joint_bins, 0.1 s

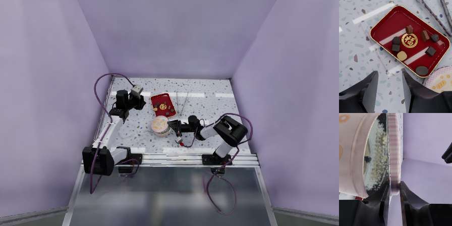R joints 43 96 22 54 -41 -103, 222 25 97, 6 96 -26, 4 25 97, 14. L joints -5 64 47 -11 23 9, 336 207 206, 76 -47 -44, -51 -86 5, 35. Camera -177 48 959, 49 -3 -87, 0 -100 3

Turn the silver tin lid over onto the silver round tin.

127 127 127 128 127 127 0 128 128 128 128 128 128 101
